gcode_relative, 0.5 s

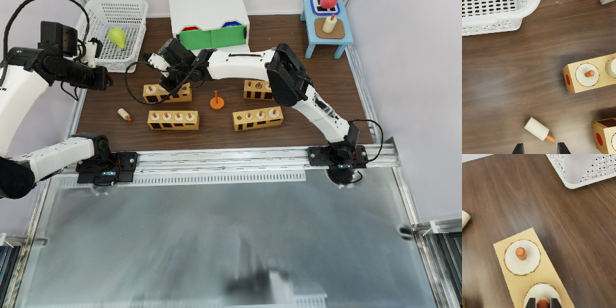R 275 209 88, 30 69 -66, 91 -41 0, 9. L 216 365 171, 52 -9 -85, -17 -99 0, 23. Camera -291 -23 746, 39 -1 -92, -3 -100 0

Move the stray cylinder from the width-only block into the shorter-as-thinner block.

T1 G91 G1 X0.0 Y-0.2 Z-5.3 A0.0 B0.0 C0.0 S0.0
T2 G91 G1 X0.0 Y0.0 Z0.0 A0.0 B0.0 C0.0 S23.7
